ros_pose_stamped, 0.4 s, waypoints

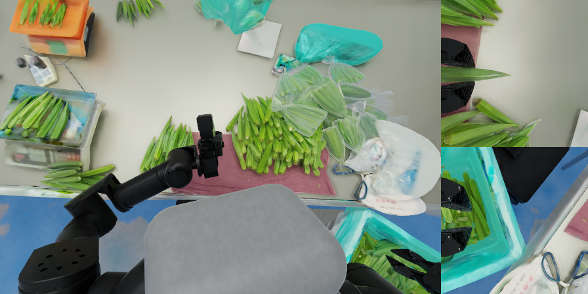R -1 -588 73, 29 24 -93, 64 -76 0, 23. L 429 50 68, 64 0 -77, 10 -99 9, 20. Camera 153 11 862, 27 1 -96, 3 -100 0
right_pose: {position: {x: -0.0015, y: -0.5880, z: 0.0731}, orientation: {x: -0.922, y: -0.336, z: -0.181, w: 0.066}}
right_gripper: {position: 0.0233}
left_pose: {position: {x: 0.4290, y: 0.0504, z: 0.0675}, orientation: {x: 0.939, y: 0.062, z: 0.337, w: 0.023}}
left_gripper: {position: 0.0196}

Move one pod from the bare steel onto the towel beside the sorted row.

right_gripper: {position: 0.0238}
left_pose: {position: {x: 0.3597, y: 0.0842, z: 0.0383}, orientation: {x: 0.937, y: 0.001, z: 0.347, w: -0.046}}
left_gripper: {position: 0.0069}
